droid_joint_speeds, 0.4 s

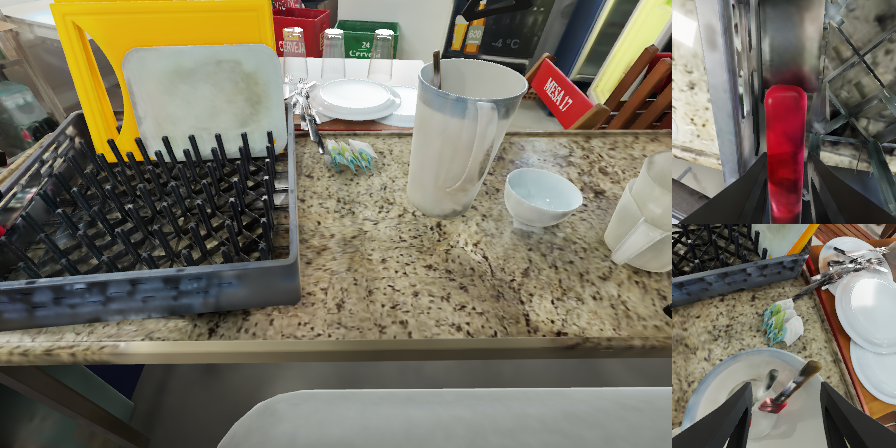R joints -70 54 -31 -100 32 42 -65, 590 -132 341, 37 61 -70, 93 -29 23, 44. L joints -89 64 -97 -59 80 65 -18, 367 554 94, -1 19 -98, 12 -97 -19, 25. Torso joints 629. Base. Camera 63 60 447, 71 -1 -71, -1 -100 1

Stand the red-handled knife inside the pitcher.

[0.00, 0.03, -0.10, -0.30, -0.19, -0.16, 0.21, 0.50, -0.24, -0.01, -0.01, -0.01, -0.27, 0.22, -0.38, 0.77, 0.000, 0.000, 0.000, 0.000]
